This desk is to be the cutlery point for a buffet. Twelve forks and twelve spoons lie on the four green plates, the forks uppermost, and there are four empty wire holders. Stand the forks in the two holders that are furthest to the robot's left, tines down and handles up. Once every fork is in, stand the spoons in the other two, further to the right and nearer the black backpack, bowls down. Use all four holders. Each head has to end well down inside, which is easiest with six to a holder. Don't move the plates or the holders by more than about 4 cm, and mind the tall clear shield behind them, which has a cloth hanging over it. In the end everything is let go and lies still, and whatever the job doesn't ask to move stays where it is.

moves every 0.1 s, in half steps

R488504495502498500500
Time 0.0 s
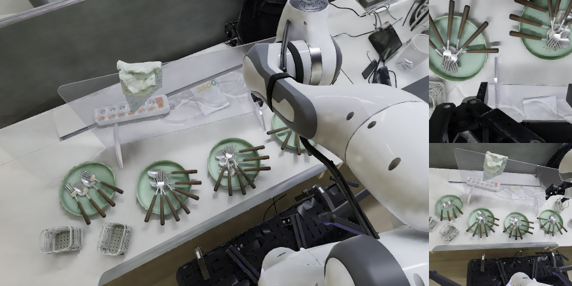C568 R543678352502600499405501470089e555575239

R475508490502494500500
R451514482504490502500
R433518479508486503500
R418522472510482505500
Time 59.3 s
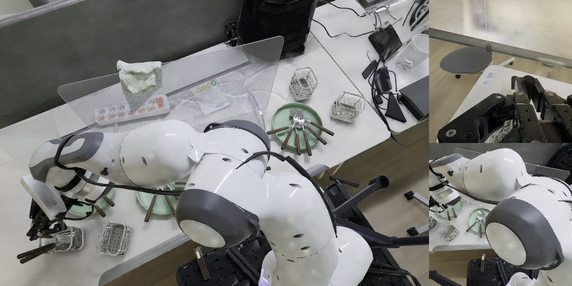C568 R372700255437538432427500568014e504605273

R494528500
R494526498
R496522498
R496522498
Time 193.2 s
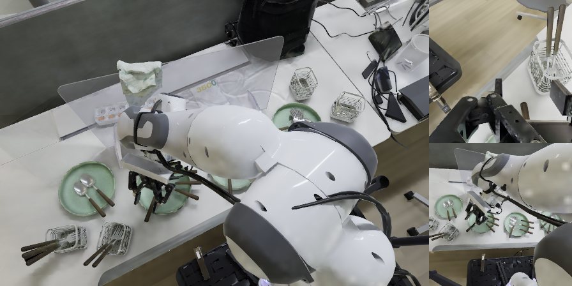C568 R448709278474564428406501535060e527585261

R591512539531484490505
R591512539531484490509
R591512539531484492505
R591512539531484494511
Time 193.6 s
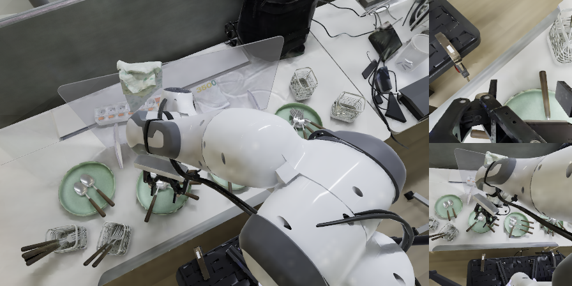C568 R461711285483577438404502528070e532582257

R591514537531484494506
R593514537530482496511
R593514537530480496506
R593514539532480498510
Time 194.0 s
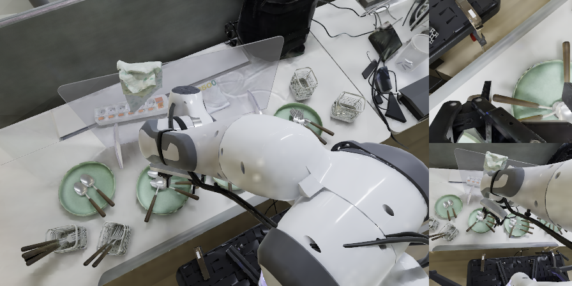C568 R474714292491587451403502522082e537579252

R593512539532480498505
R593512537530478498506
R593512537530478500500
R593512537530478500500
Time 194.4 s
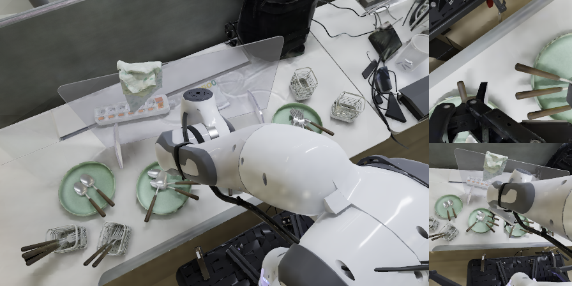C568 R487716300496594466401502515089e542577247

R593512537530478500500
R595512537530478500500
R592512535530478500500
R568508523520482502500
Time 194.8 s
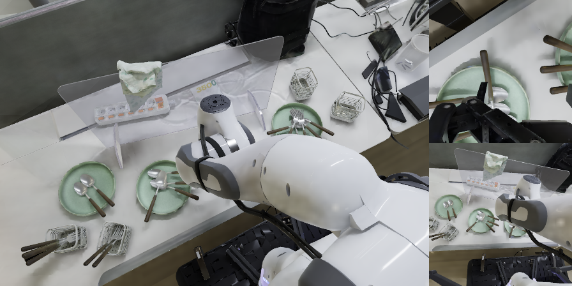C568 R500718307500598482400501509089e547576242

R561506519518482501500
R553506518516482501500
R551506520516484501500
R545506515512486501500
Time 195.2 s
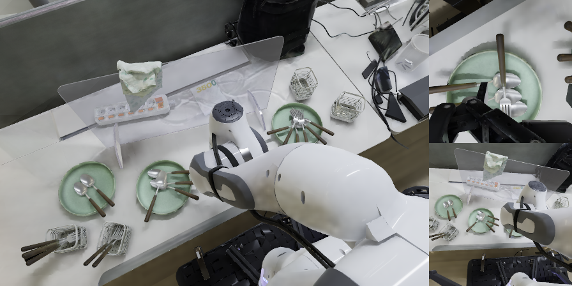C568 R506719310500600490400501505089e550575239

R539506513510486501500
R535504513508486501500
R531504510508488501500
R527504510506488500500
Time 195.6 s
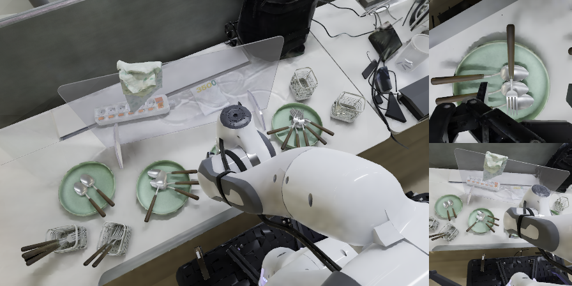C568 R511720312501600497400501502089e551575237

R523504508504488500500
R523504508504488500500
R525504508504490500500
R524504506504490500500
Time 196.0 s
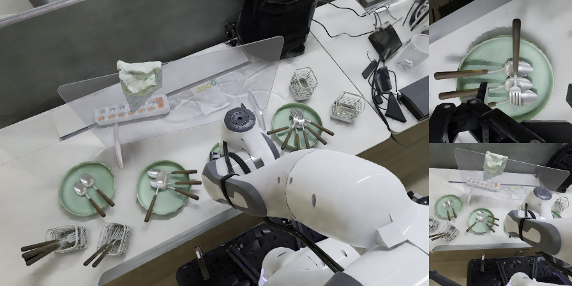C568 R513720313501600500400501500089e552575237

R518502503502490500500
R514502501500490500500
R510502501498492500500
R510502501498492500500
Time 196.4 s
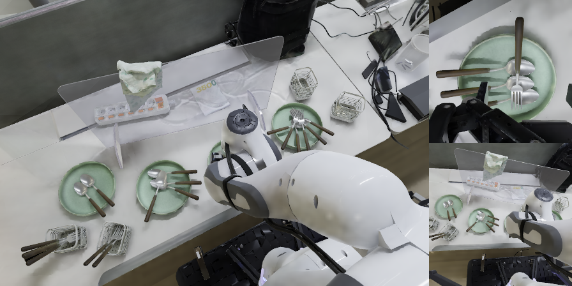C568 R514720313500600501400500499089e552575236

R510502503498492500500
R508502501498494500500
R506502500
hold
